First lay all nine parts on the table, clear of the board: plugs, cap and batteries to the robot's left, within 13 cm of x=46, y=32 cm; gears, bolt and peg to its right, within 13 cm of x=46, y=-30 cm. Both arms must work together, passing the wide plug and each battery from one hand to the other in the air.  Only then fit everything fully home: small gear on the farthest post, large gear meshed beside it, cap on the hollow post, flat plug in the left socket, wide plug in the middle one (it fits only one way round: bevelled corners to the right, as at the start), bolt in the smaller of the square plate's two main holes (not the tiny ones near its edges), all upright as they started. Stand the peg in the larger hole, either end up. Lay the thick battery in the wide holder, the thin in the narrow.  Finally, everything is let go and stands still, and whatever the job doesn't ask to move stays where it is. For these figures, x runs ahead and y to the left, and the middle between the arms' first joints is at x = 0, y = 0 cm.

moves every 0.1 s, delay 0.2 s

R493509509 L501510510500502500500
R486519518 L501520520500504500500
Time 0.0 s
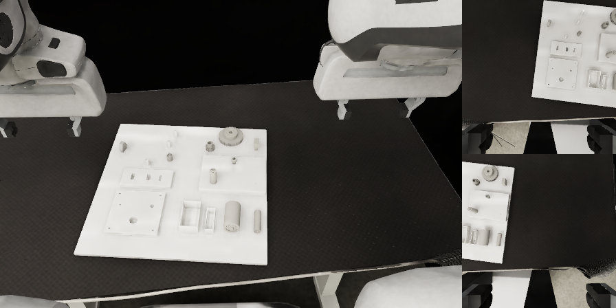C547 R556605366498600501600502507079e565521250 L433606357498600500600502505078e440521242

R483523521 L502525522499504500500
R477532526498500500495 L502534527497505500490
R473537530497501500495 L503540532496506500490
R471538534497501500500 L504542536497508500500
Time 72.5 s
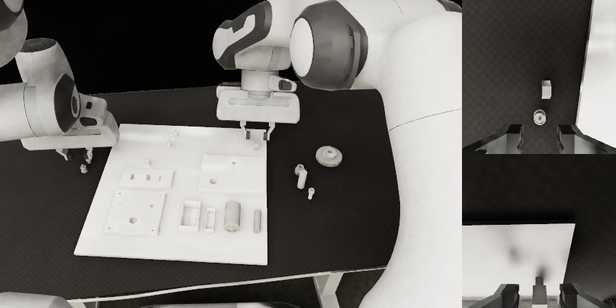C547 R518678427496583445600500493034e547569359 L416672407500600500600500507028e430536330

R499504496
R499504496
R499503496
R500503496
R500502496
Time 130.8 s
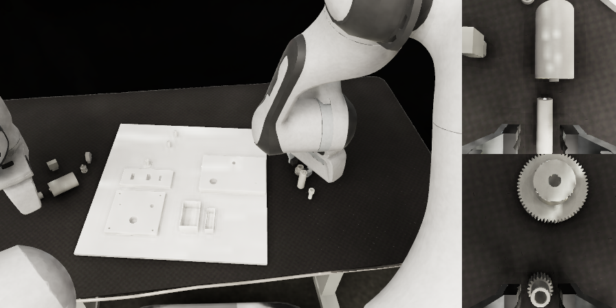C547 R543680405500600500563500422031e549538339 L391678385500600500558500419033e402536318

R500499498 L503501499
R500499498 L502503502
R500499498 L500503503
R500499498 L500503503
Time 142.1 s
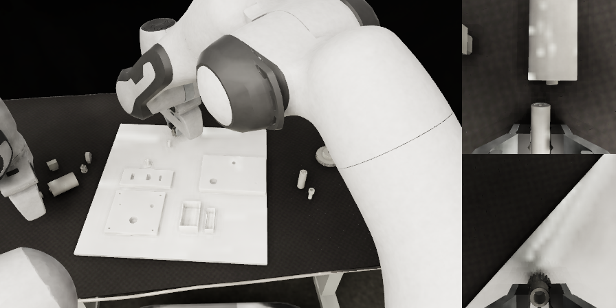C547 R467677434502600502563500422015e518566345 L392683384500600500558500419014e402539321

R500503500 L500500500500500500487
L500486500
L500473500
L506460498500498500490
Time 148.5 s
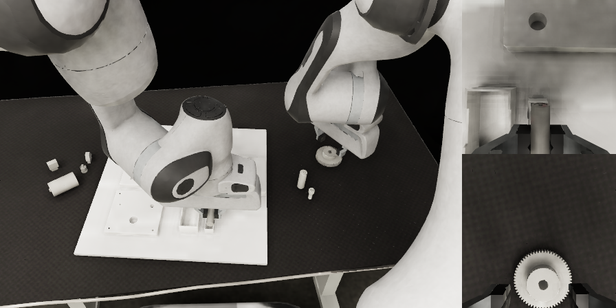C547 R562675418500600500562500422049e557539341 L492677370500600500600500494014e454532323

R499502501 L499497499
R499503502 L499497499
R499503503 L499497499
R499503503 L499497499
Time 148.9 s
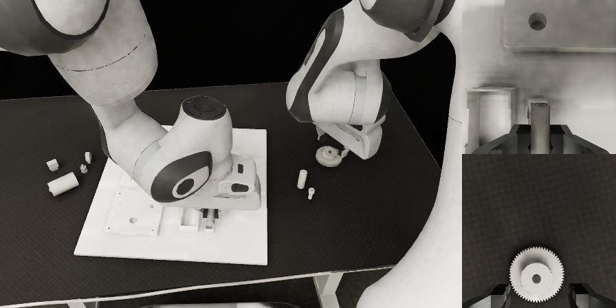C547 R562674416500600500563500422049e557537340 L492677370500600500600500494014e454532323

R500503503 L499497499
R500503503 L498498498
R501503503 L498499497
R500503503 L498500497
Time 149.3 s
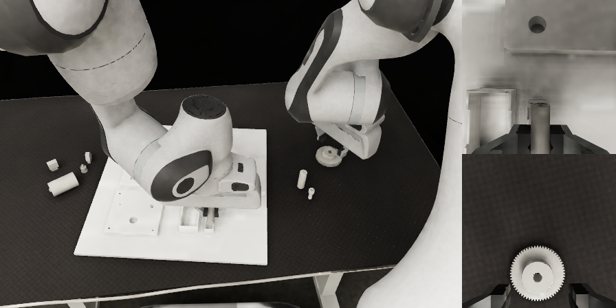C547 R562674416500600500563500422049e557537340 L492677370501600501600500494014e453532323

R500503503 L499500498
R500502503
R500502503
R500501503
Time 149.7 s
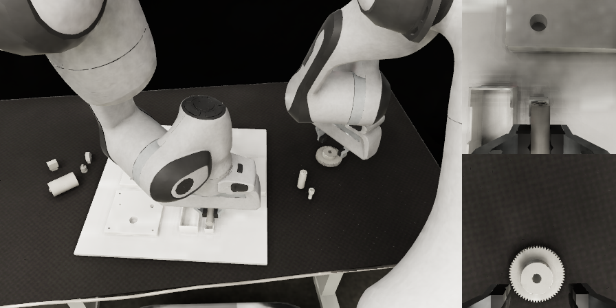C547 R562674416500600500563500422049e557537340 L492677370500600501600500494014e453531322

hold
hold
hold
hold
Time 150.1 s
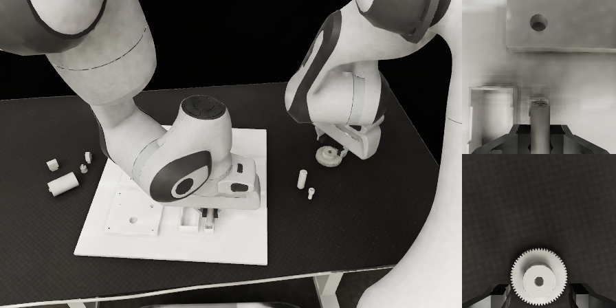C547 R562675417500600501563500422049e557538341 L492676370500600501600500494014e453531322

hold
L500501499
L500503499499500500490
L500504499
L500504499
L500504499
L500505499
L500505499
L500505500
L501505500
L501505501
L501505501
L501505501
L501505501
L501504502
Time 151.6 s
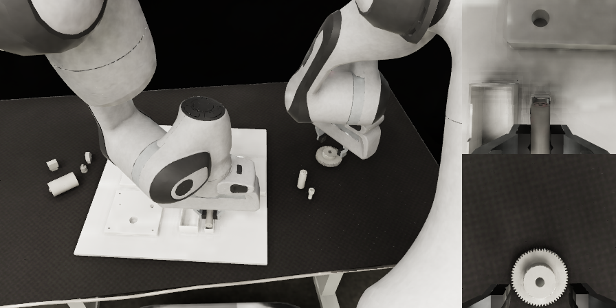C547 R562675417500600501563500422049e557538341 L492677369500600500600500495014e453532322

L501503503
L502501504
L502501505
L501501504
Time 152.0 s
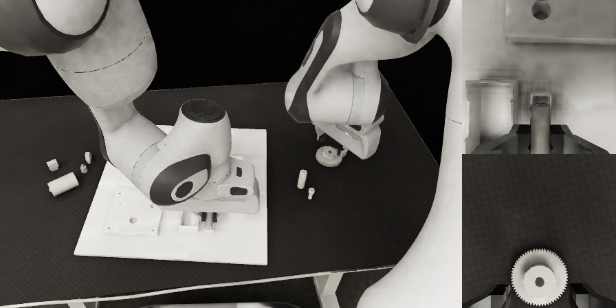C547 R562675417500600500563500422049e557538341 L492678368500600499600500495014e454532323

L501501504
L501501503
R500504499 L500501502
R500507500
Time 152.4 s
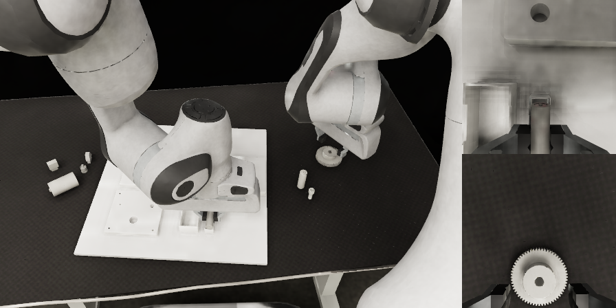C547 R562675417500600500563500422049e557538341 L492678369500600499600500495014e454533324

R500510500
R500511500
R500513500
R500514501
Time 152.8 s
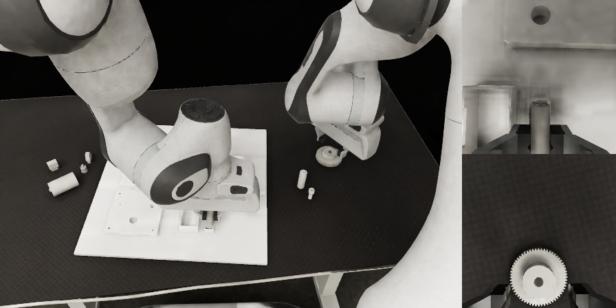C547 R562675417500600500563500422049e557538341 L492679369501600499600499495014e454533324

R500512503 L500500499
R500511504 L500501499
R499510505
R499509506 L500502500
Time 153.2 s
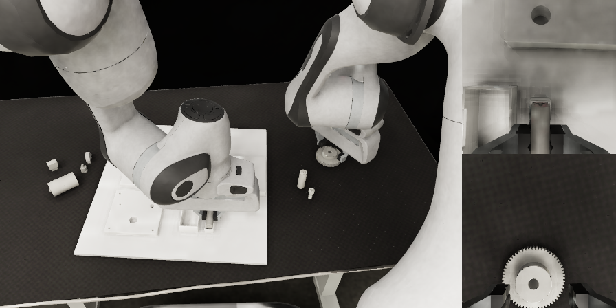C547 R562678415500600498562499422049e557539342 L492679370501600500600499495014e454533324

R499508506 L500502500
R499507507 L500502500
R499507507
R499506507
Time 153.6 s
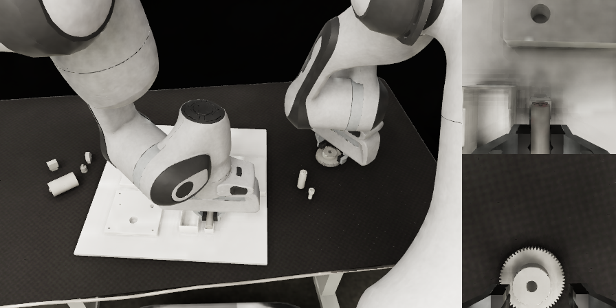C547 R562679415500600498562499422049e557540342 L492679369500600500600499495014e454533324

R499506505
R499505504
R499503502
hold
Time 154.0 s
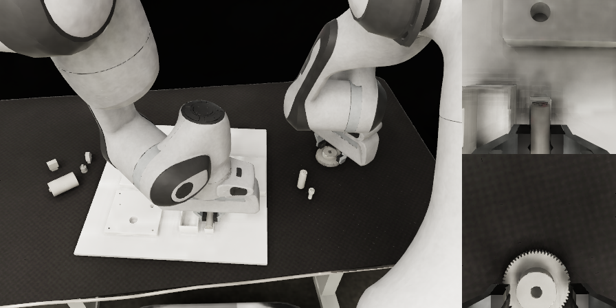C547 R562680417500600500562500422049e557541343 L492679369500600500600500494014e454533324

hold
R500498499
R500498499
R500498499
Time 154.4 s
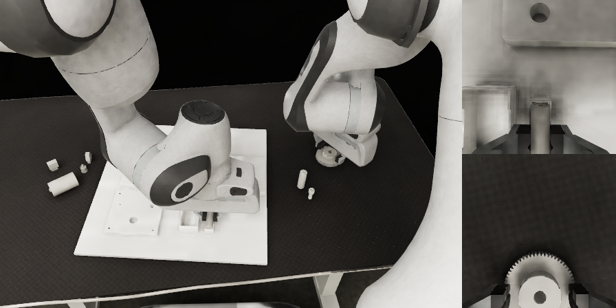C547 R562681417500600500562500422049e557542344 L492679369500600500600500494014e454533324

R500498499
R500498499
R500498499
R500498499
R500498499
R500498499500500500460 L500499500500500501514
R500498499500500500460 L500498500500500501506
R500498499500500500465 L500497500500501500505
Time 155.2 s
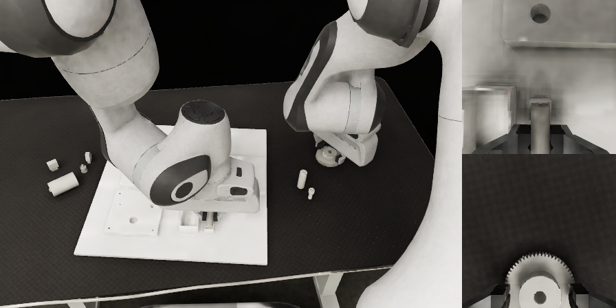C547 R562681417500600500563500422042e557542344 L492679370500600500600500495014e454533324

R500498499500500500468 L497495500
R500498499500500500468 L497492500
R500498498499500500468 L499489500
R495488499 L499485500
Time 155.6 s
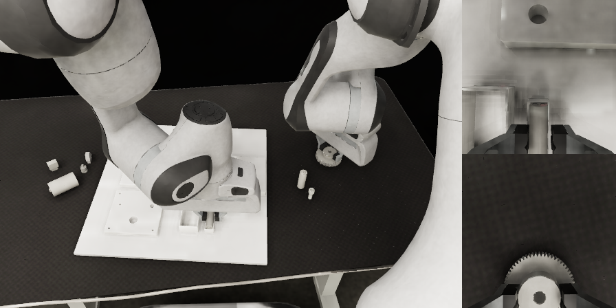C547 R562681417500600501563500422033e557542344 L492679370500600500600500495018e455533324

R490477499 L499480500
R475477499 L499476500499501500505
R462480499 L499473499499501500505
R452487498 L498471499
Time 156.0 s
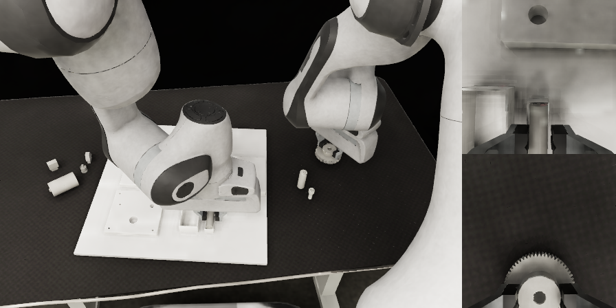C547 R561678418500600501563501422033e556540343 L492679370500600500600500495018e454533324

R462495497 L496476497
R463499497499503499490 L489475497499502501500
R464500499499503499490 L484475497499503501500
R460498501499503498490 L480473497498504501500
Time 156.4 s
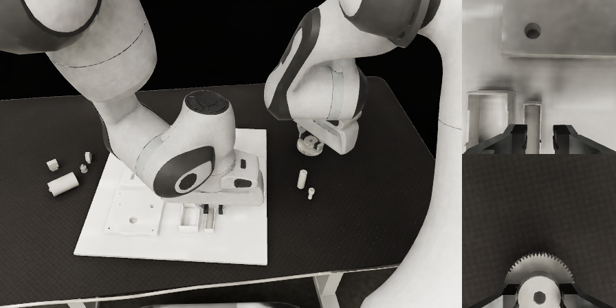C547 R548673419499600501565502424033e552538340 L494675371501600501600500494021e453531322

R468498502499503498490 L481476495498503500500
R464498504499503498490 L471481496498507500506
R462498505498503498490 L461486497498510500506
R458498506498503498490 L452490499498512500500
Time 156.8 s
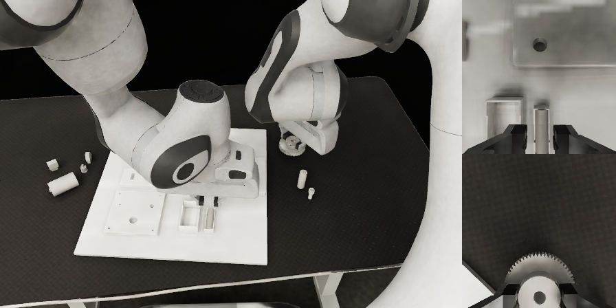C547 R537672418498600501565502424033e548538339 L491671373500600501600500491022e450529320

R467500506499503498490 L461491497498509500500
R465501506499503498490 L461491497499510500505
R463502507499503497490 L462490498499511500505
R457503508499503497490 L458491499500513500500
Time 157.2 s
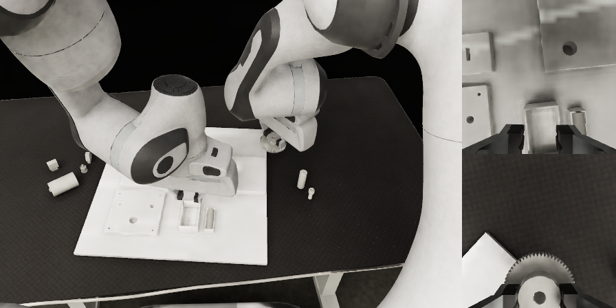C547 R526670419498600501564502423033e543538337 L480671376500600500598500481027e445528320

R466505508499502497490 L466490498500510500500
R464506508499502497490 L463491499500511500506
R463507509499502497490 L460491500500513500506
R458507510499503496490 L455492501501515500500
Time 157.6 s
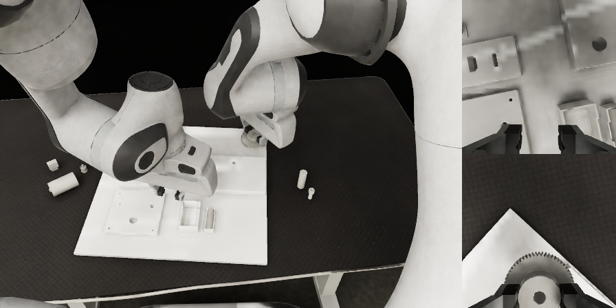C547 R515668419497600501564503423033e539538336 L470672379500600499596500472031e441528320

R467507509499503496490 L464492499501511500500
R464507509499502496490 L463493499501511500500
R462507509499502496490 L462494500500513500500
R457506510500502496490 L457495502500515499500
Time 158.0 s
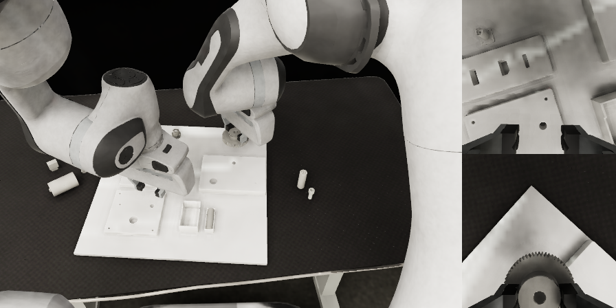C547 R503667420497600501564503423033e535540336 L459671381500600499592500461034e436528320

R467507509500502496490 L465495500500512499500
R464507509500502496490 L464496502500512499508
R463507510500502495490 L465497504500513499508
R457506511500502495490 L462498507500515499505
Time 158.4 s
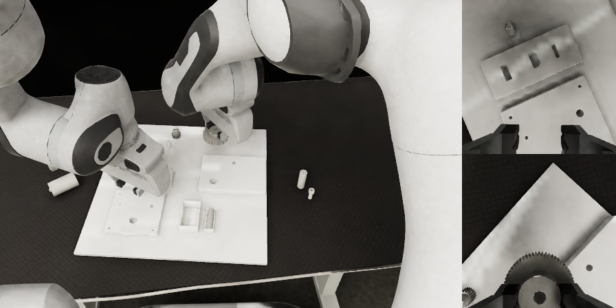C547 R492666421496600500564503423033e531542336 L448671383500600500587500451036e431528320

R466507510500502495490 L471499506500511499500
R463507510500502495490 L469500508500512499505
R462507510500502495490 L467502509499513499505
R457506511501502495490 L462503510499515499500
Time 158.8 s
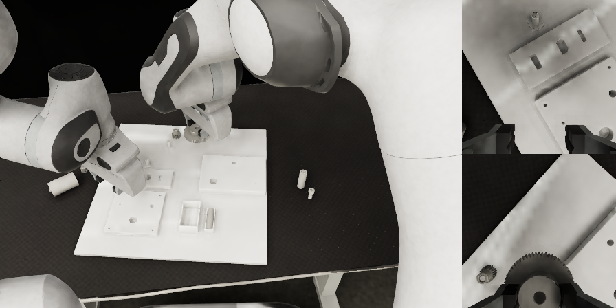C547 R481665421496600500563502423033e527545337 L437671385499600501582501442042e427528320

R466507510501502495490 L470503508499511499500
R472513510501502495490 L468504508498512499505
R479518509501502495490 L468503508498513499505
R484520509501503495490 L468502509498513499500
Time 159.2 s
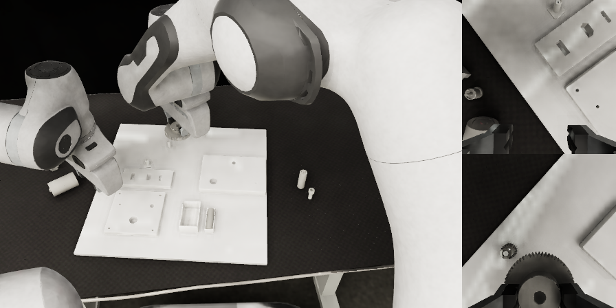C547 R470664422496600499564502423033e523549337 L426672388499600502575502434046e422530320

R486519509501503495490 L471502508498512499500
R490517507501502495490 L475501507498510499500
R493515506501502495490 L481501505499509499500
R496513506501502495490 L485500504499508498500
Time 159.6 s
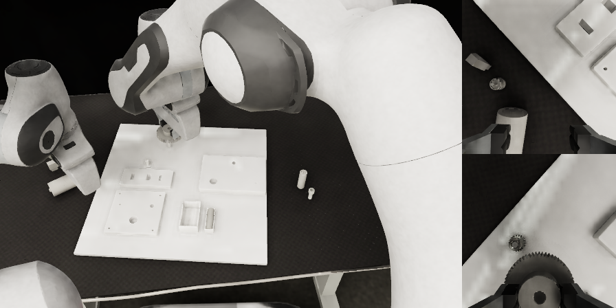C547 R465667423496600499563502422033e520553338 L417673391499600501568502426049e417532321

R497511505501502496490 L488500503499507498500
R498511505501502496490 L489500502498506498500
R498510504501502496490 L490499502498506499500
R498511504501502496490 L490499502498506499500
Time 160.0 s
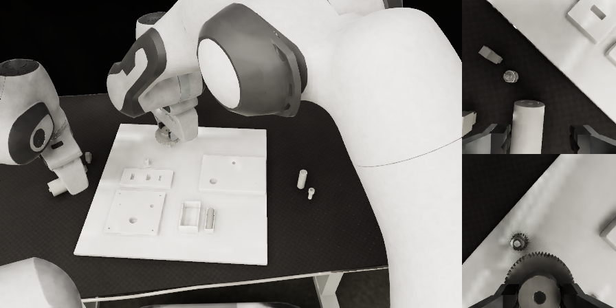C547 R464669424497600499563501423033e519555339 L412673392499600502563502423049e414533321

R498511505501502496490 L490499502499506499500
R498511505502502496490 L492499501499505499500
R498510505502502496490 L494499500498504499500
R498509505502502496490 L497498500498503498500
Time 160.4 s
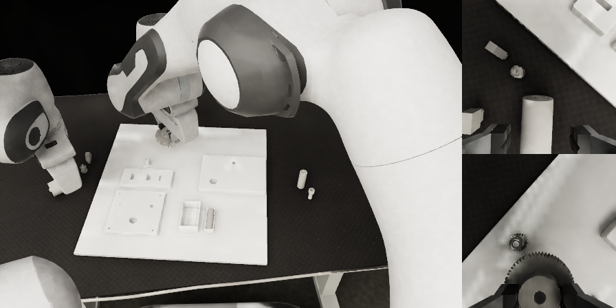C547 R465670423497600499563501423033e519555339 L409673393499600501561502421049e413534322

R497509505502502496490 L498498499498503498500
R497508505502502496490 L499498499499503498500
R497508504501502497490 L499498499499502498500
R498506503 L499498499
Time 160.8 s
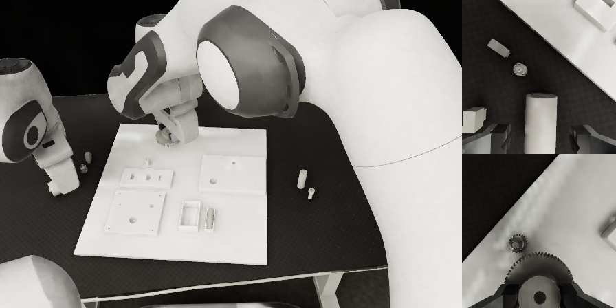C547 R465670424498600499563501422033e519556340 L408674393499600501560501420049e412534322

R499503502
hold
R501498500
R501497499
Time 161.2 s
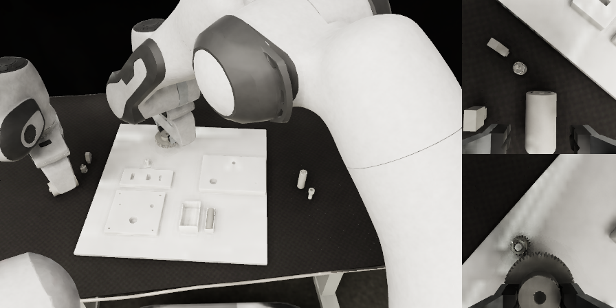C547 R464673425500600500562500421033e518558340 L408673393500600500558500419049e411534321

R502497499
R502498499
R502498499
R502498499
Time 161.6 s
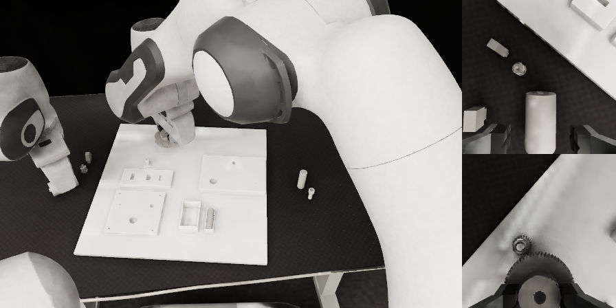C547 R463672425500600500562500421033e518558340 L408673393500600500558500419049e411534321

R502498499
R502498499
R502498499
R501498498
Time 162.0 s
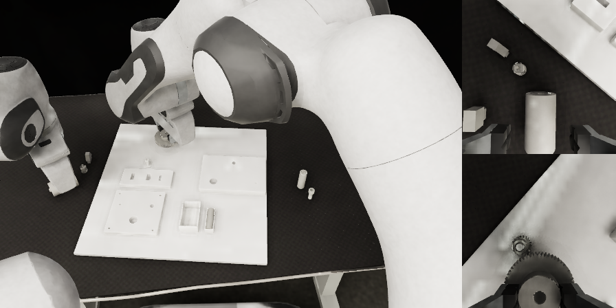C547 R464672425500600500562500421033e518558340 L408673393501600500559500419049e411534321

R501498498
R501499498
R501500498
R501500498
R501500498
R501500498
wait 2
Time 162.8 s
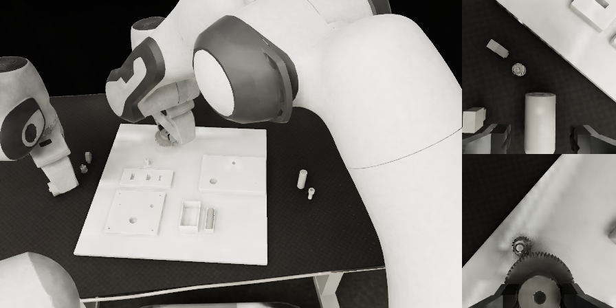C547 R464672425500600500562500421033e518558340 L408673393501600500559500419049e411534321

hold
hold
hold
hold
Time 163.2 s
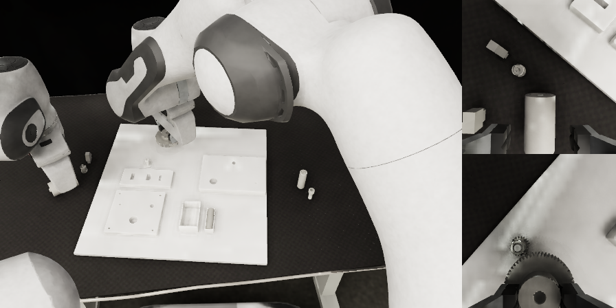C547 R464672424500600500562499421033e518558340 L408673393501600500559500419049e411534321

R499503500500500501490
R499505501499499502490
R499505501
R499506501
R498506502
R498506502
R498505502
R498506503
R498506503
R497506503
R497506503
R497506503
R497505503
R497505503
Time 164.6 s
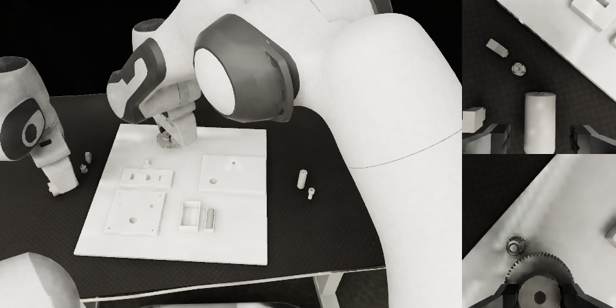C547 R465673424501600499562499422033e518558340 L408673393501600500559500419049e411534321

R497504503
R498503503
R498502503
R497501503
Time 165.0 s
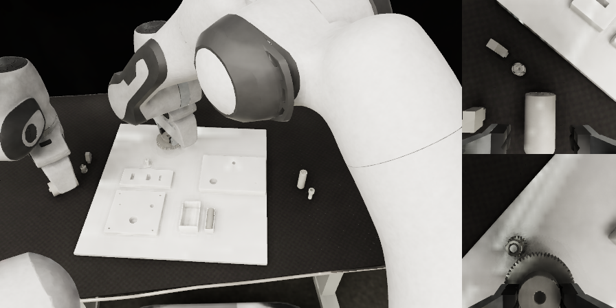C547 R464674424499600499562500422033e518558341 L408673393501600500559500419049e411534321

R497500502
R498500501
R499501501
hold
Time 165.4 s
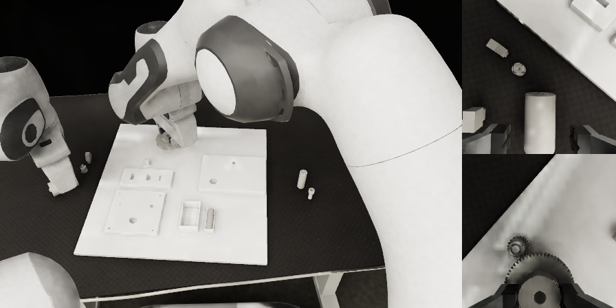C547 R464674425498600499562500422033e518559341 L408673393501600500559500419049e411534321

hold
hold
hold
R501500499
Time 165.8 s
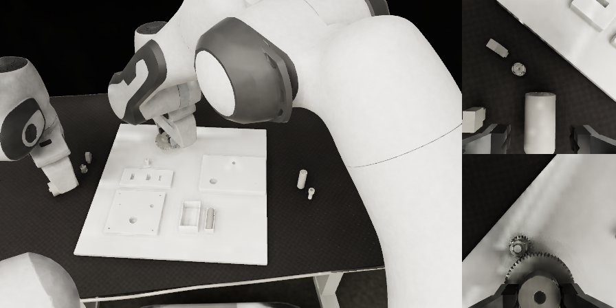C547 R464675425498600499562500422033e518559342 L408673393501600500559500419049e411534321

R501501499 L500506500
L500511500
R501502499 L500515500
L501515501
R500502499 L501516502
R500502500 L501516503
R500503500 L500516504
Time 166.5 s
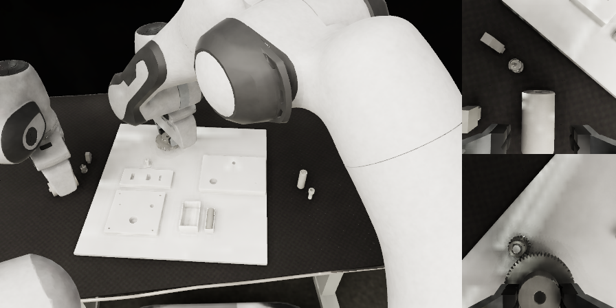C547 R464675425498600499562500422033e518560342 L408675392500600499559499419049e411535322

R500503500 L500515505
R500504500 L500514505
R500505500 L500511505
R500506500 L500510505
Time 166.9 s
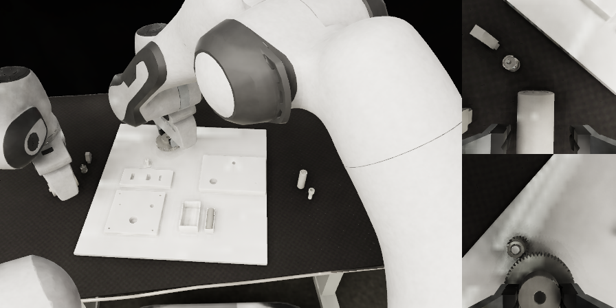C547 R464676425499600499562500422033e518560342 L408678392501600499559499419049e411536324

R500505500 L500508505
R500504500 L500507505
R500503500 L500506505
L500506505
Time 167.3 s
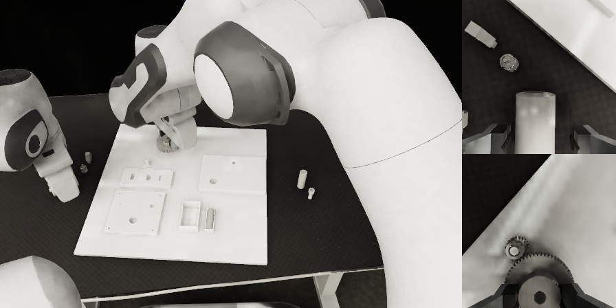C547 R464677425499600498562500422033e518561342 L408679392501600499559498419049e410537325

L500506504
L500505503
L500503502
hold
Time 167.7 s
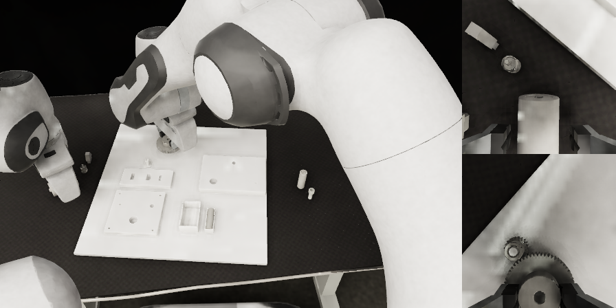C547 R464677425499600498562500422033e518561342 L408680393501600500559500419049e410538325

hold
L500498500
L500498499
L500498499
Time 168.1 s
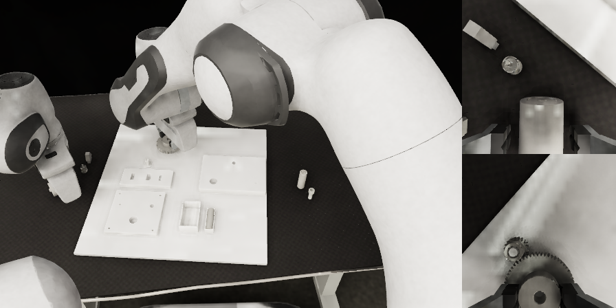C547 R464678425499600499562500422033e518561342 L408681393501600500559500419049e409539326

L500498499
L500498499
L500498499
L500498499
L500498499
R500501499 L500498499
R500502499 L500498499
R500503499 L500498499
R500504499 L500498499
R500504499 L500498499
R500504500 L500498499
R500503500 L500498499
R500502500 L500498499
L500498499500500501460
L500498499500500501460
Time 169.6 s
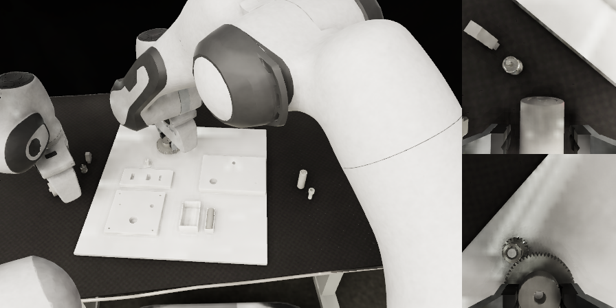C547 R464678425499600499562500422033e518562342 L408681393501600500559500419049e409539326

L500499498499500501466
L500500498499500500468
L500500497499500500468
L499500497499500500468
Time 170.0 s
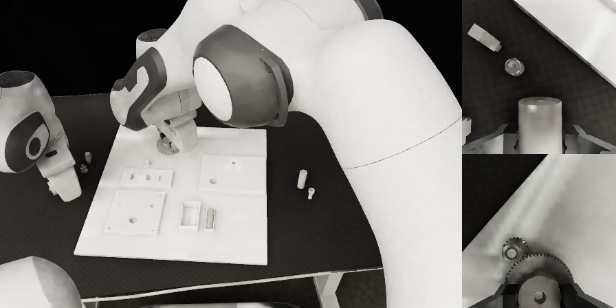C547 R464679425499600499562500422033e518562342 L408681394500600501559500419032e410539326

R499499500500500500514 L499500497
R499498500500500500513
R499495500500500500513
R499493500
R503482498 L504487499
